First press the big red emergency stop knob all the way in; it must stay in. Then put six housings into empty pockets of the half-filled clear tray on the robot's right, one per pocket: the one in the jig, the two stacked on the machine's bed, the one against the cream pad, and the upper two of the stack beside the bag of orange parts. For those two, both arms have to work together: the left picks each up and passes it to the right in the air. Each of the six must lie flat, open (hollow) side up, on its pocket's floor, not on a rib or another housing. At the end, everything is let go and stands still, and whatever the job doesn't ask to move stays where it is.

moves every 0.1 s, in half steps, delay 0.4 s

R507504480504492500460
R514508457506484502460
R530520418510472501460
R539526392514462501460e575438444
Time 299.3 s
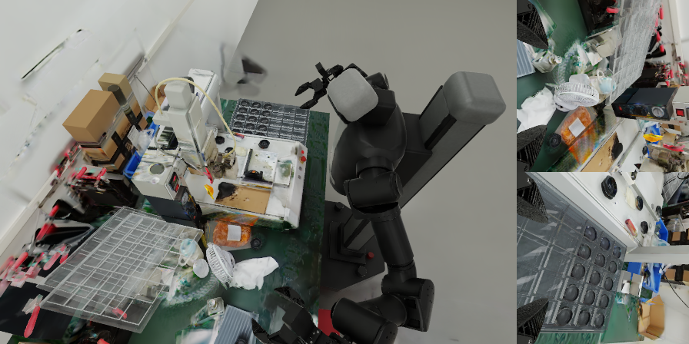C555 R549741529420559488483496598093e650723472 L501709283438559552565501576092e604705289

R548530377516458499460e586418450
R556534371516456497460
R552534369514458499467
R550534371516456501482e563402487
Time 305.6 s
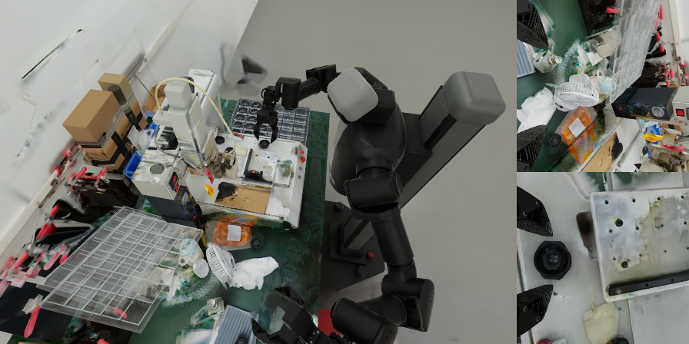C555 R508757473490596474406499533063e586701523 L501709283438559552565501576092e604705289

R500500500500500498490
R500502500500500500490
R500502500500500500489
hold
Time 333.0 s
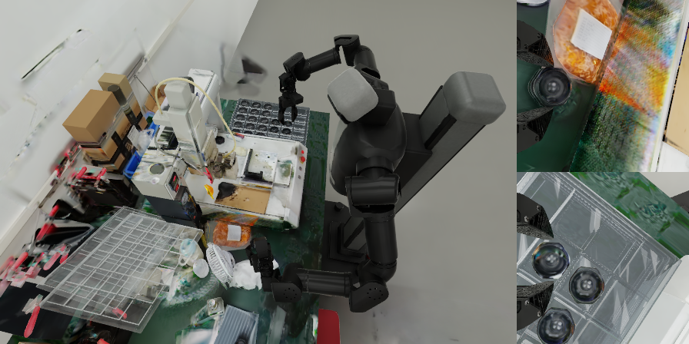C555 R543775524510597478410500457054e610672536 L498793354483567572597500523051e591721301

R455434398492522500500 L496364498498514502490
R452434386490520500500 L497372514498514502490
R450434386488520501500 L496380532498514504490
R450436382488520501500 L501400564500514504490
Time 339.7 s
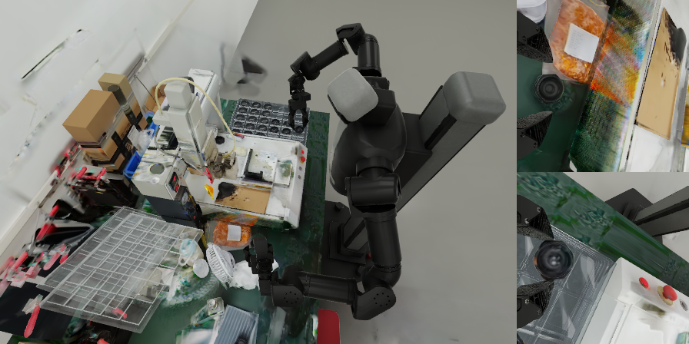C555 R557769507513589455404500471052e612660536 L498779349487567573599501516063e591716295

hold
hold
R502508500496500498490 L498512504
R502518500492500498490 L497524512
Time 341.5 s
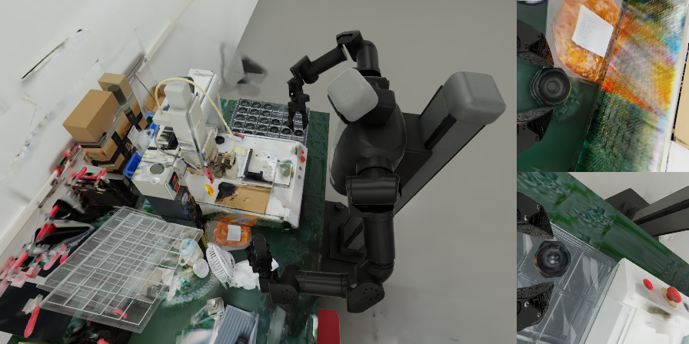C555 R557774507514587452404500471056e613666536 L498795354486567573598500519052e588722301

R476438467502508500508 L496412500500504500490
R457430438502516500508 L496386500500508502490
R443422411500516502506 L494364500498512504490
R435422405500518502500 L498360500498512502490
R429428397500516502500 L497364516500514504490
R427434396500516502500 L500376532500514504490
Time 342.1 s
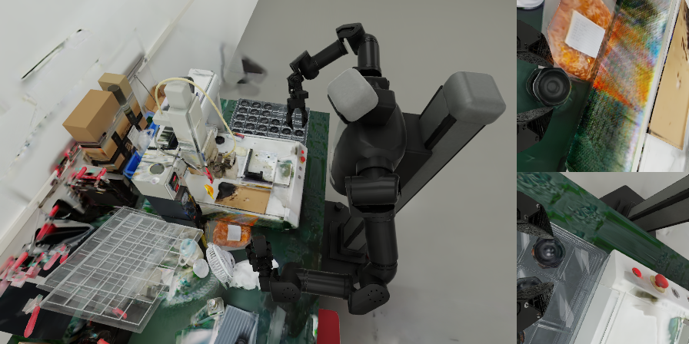C555 R554766505513587453403501475057e612659536 L498788353487567573598498519052e590720299

R426440392498516504500 L503394562498514504490
R452456426496508504500 L502438546498510504490
R444452417494510506500 L507444560500510504490
R427450412500518502500 L511444594500510500490
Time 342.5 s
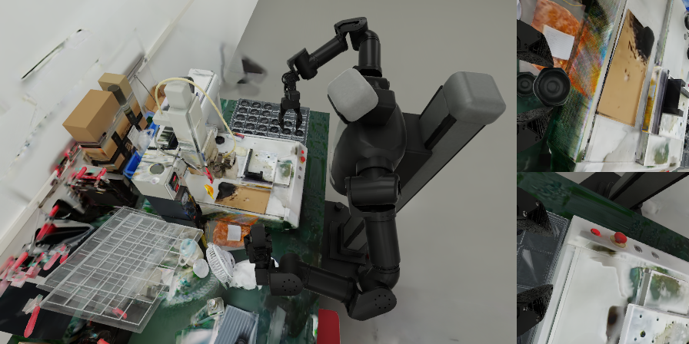C555 R540751485506588453400502492063e611657536 L498759355494567574599498511052e587714293

R418436376496516506500 L514436625500516504490
R420436386500516506500 L521450635500518504490
R426440392500514504500 L521458639500518504490
R446456419500508504500 L523470641502518502490
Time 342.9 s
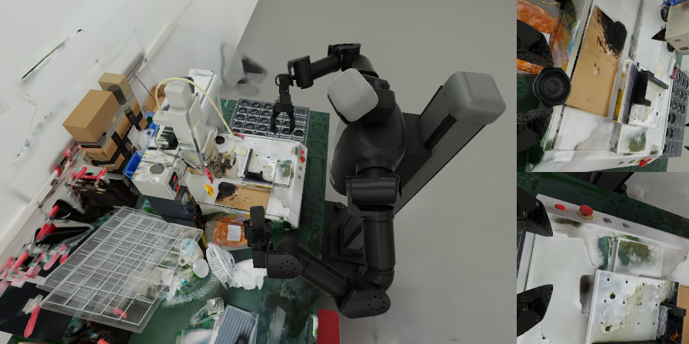C555 R528742470500589454400503504063e604683533 L499746366497567574600498505052e580712292

R463470446500504502500 L523476641502516502490
R483488475 L525486643500516502490
R496496492 L527488647502516502490
L527496641502516500490
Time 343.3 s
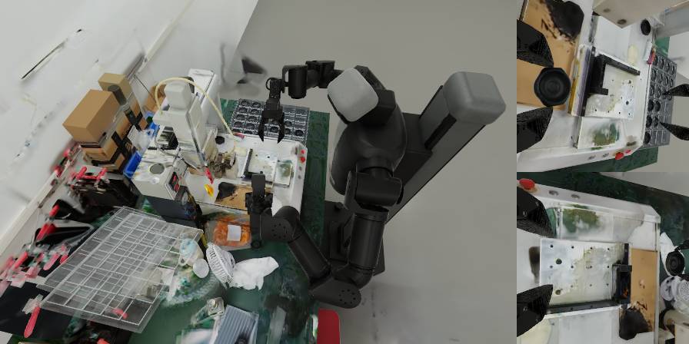C555 R513731449492588453402500518063e579696523 L501737392503567574600499496052e562713297

L523500633500514500490
L517500599500510500490
L515498569500508500490
Re500488506 L506500532
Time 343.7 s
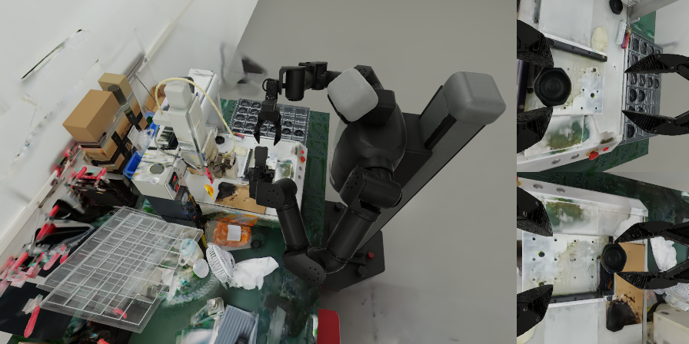C555 R509728444491588454402500519063e570695519 L505735420509567574599500487052e545717314

Re500488506 L502498510
hold
hold
R502502498
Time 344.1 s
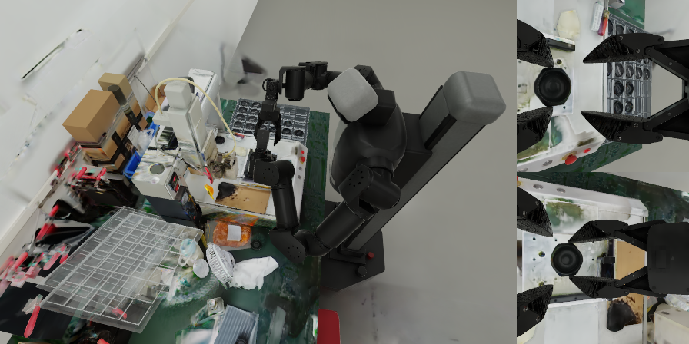C555 R509729444491588454402500519063e571694519 L508736438514567573598500481052e537718328

hold
hold
hold
hold
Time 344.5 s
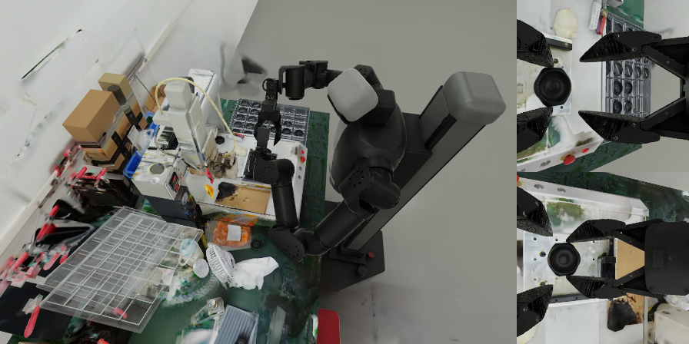C555 R509728444491588454402500519063e571693520 L508735439514567573598500481052e536718329

R498510494
R497522488
R499530482
R499532482
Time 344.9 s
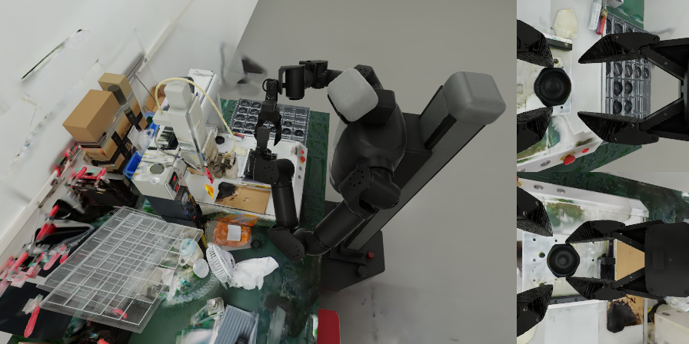C555 R509729444491588454402500519063e571694520 L508735439514567573598500481052e536718329

R499528484
R499524488
R500514492500500500477
R502506496500500500477
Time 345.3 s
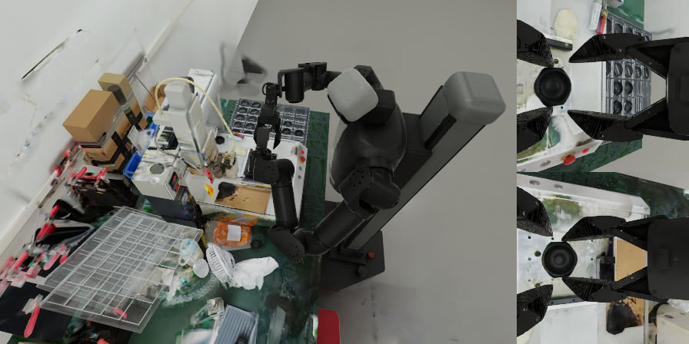C555 R509733442491588454402500519063e570695519 L508735439514567573598500481052e536718329

R502502498500500500482
R500502498500500500489
R500502500500500500489
R500502500500500500489
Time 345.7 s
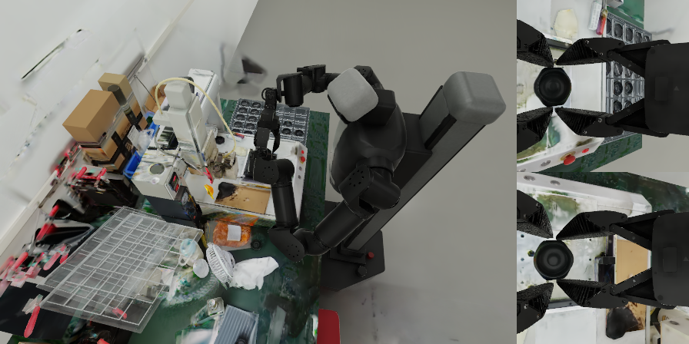C555 R508736440491588454402500519055e570697518 L508735439514567573598500481052e536718329

R500502500 L500500500500500500514
R500500500 L500500500500500500513
R505502522500498500490 L497484480500500500510
R510502542500494500490 L494466460
R526510573502492500490 L494458424500500502530
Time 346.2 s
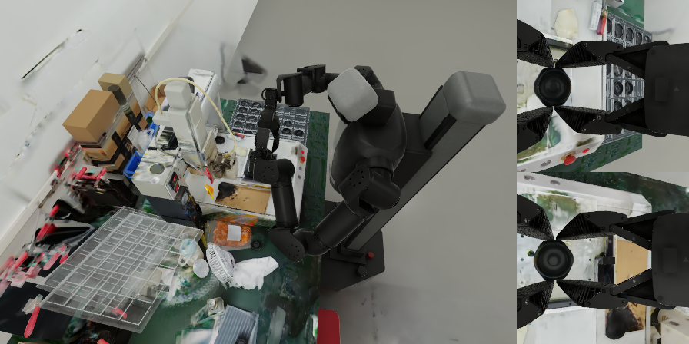C555 R508736440491588454402500519052e570698517 L508736439514567573598500481052e536718329

R537518590502488500490 L503462400500500502529
R555530603500488498490 L512474375500498502523
R568536611500490498490 L521482365500498502509
R574540614502490498490 L517492393
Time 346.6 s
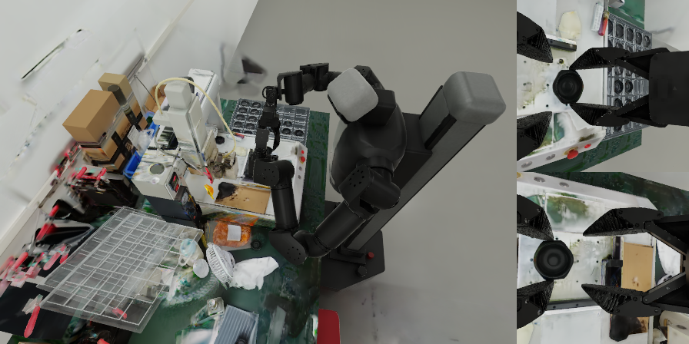C555 R510737445492588454401499515052e577696521 L508731433515567573598499480066e537716324

R574542614504488498490e604394535 L510494425
R576544614504488496490e571354524 L508498464
R578546614502490496490 L501500488
R578550622504492496490
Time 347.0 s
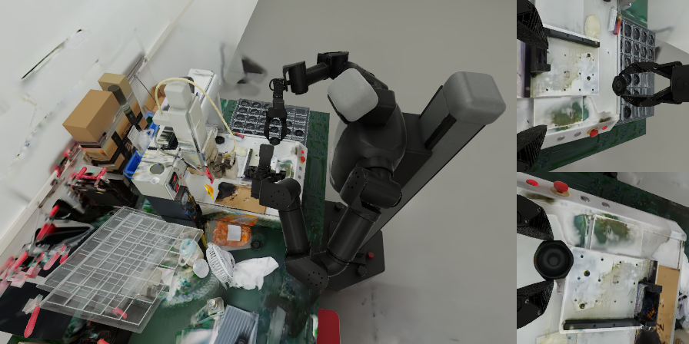C555 R522743465497588453400498504052e598686532 L511726409515567573598499480092e546713307

R578554616504490494490e492402492
R578558612504488494490e484444495
R578560610504486496490
R573558602502488498490
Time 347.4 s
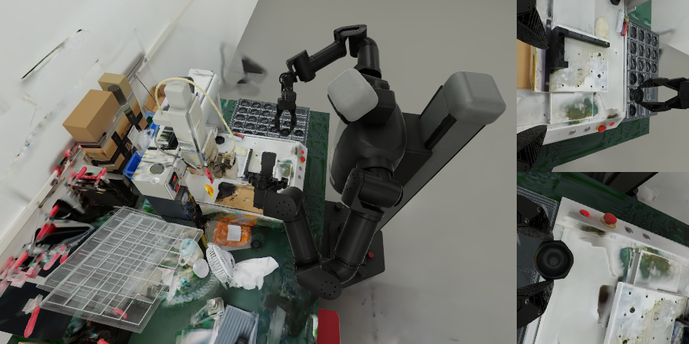C555 R536751486501588453400497493052e612661536 L512725402514567573598500481093e552712301

R565554599502490498490
R546540574502494498490
R533528550502498498490
R513512523
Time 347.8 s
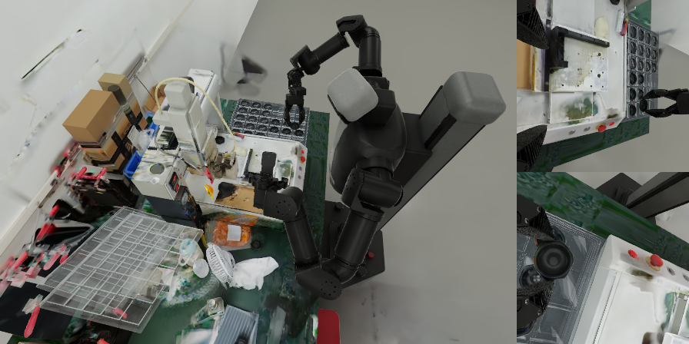C555 R549760505506588454401498484052e611650536 L512725403514567573598500481093e552712301

R504504510
hold
hold
hold
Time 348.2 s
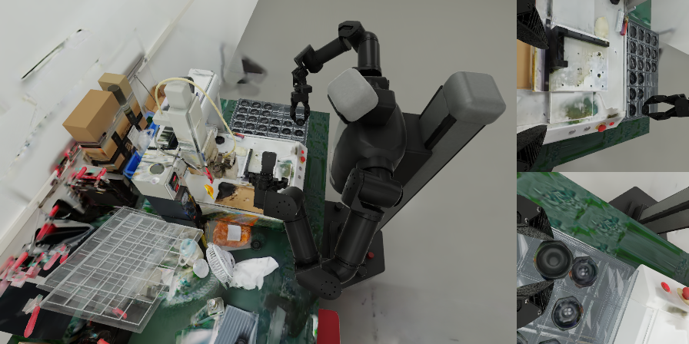C555 R560769520510589455402499478052e612657536 L512725403514567573598500481093e552712301

R498508502496500498490
R496516502492500498490
R494522500
R494520500
R496510500500500500514
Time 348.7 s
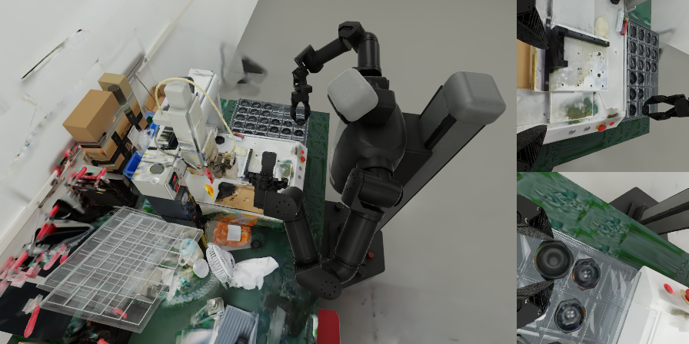C555 R561769521511589455403500478052e612659536 L513725403514567573598500481093e552712301

R496502500
R494498502
R494498502502500502495
R496498502500500502492
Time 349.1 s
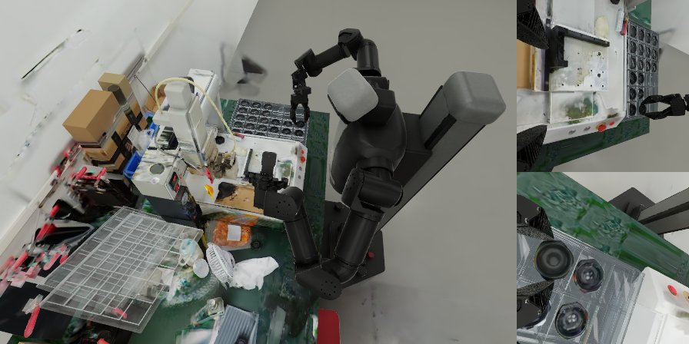C555 R561773521511587452402500478053e613666536 L513725403514567573598500481093e552712301

R498498502500500500493
hold
R496500500
hold
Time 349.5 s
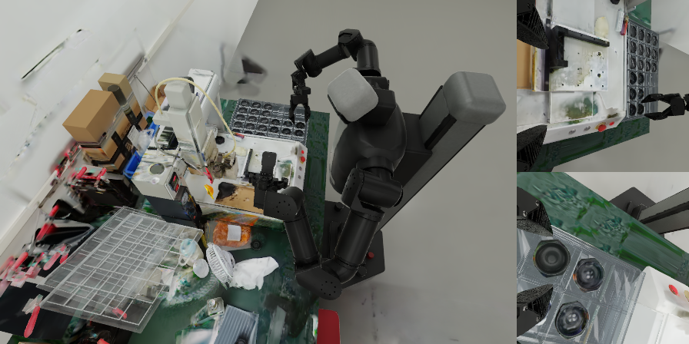C555 R560774521511587452402500478063e613667536 L513725403514567573598500481093e552712301

hold
R498480500
R498460502
R487436525510500501537
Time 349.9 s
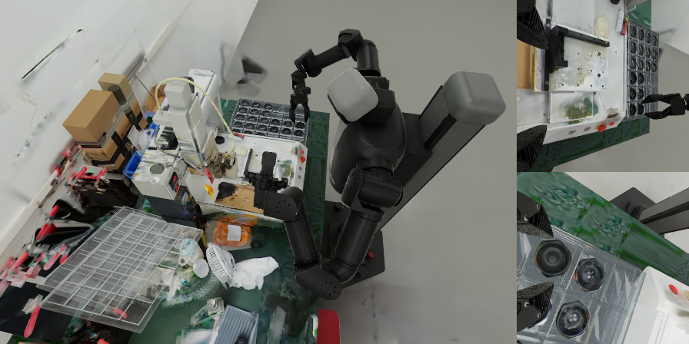C555 R560773522511587452402500478056e613666536 L513725403514567573598500481093e552712301

R476424541520498503537
R465412556524498505529
R461410556524500505512
R468432544520500505500
R477454529512498503500
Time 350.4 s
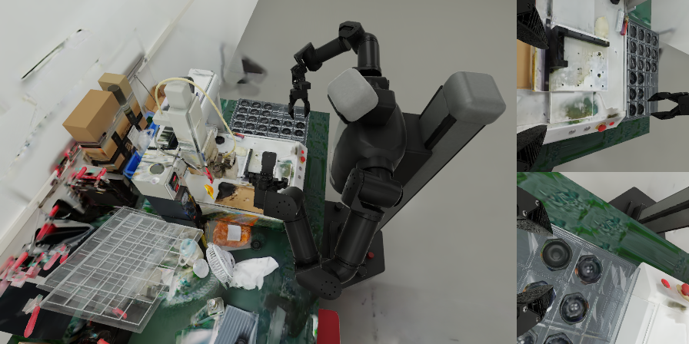C555 R557764524510589456402500478072e612656536 L512725403514567573598500481093e552712301

R493480512
R496492506
hold
hold
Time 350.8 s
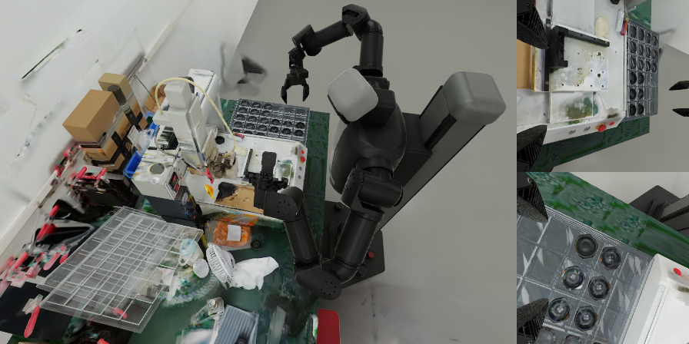C555 R551749534507595470403500478093e610642534 L512725403514567573598500481093e552712301

hold
hold
hold
hold
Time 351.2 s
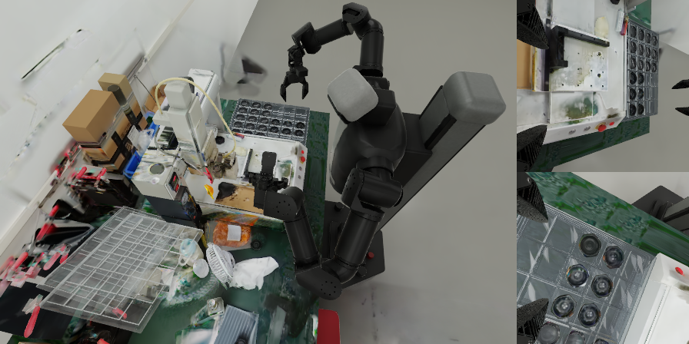C555 R550747535506596471403500477093e610641533 L512725403514567573598500481093e552712301

hold
hold
hold
hold
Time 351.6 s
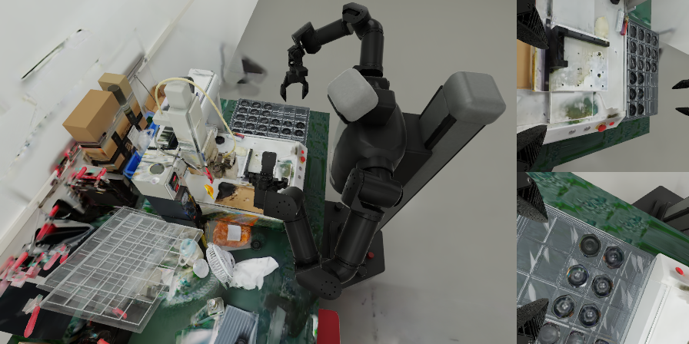C555 R550747535506596471403500478093e610641533 L512725403514567573598500481093e552712301

hold
hold
hold
hold
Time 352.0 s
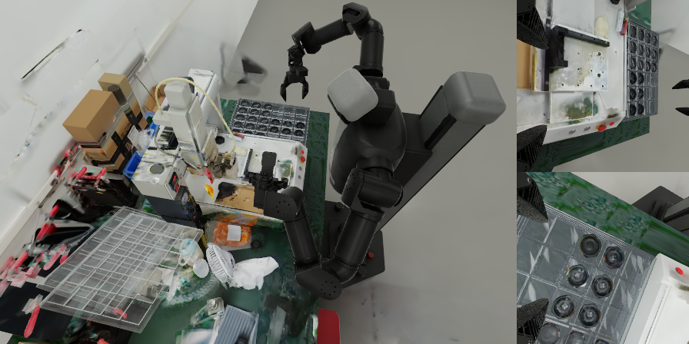C555 R550747535506596471403500477093e610641533 L512725403514567573598500481093e552712301

done
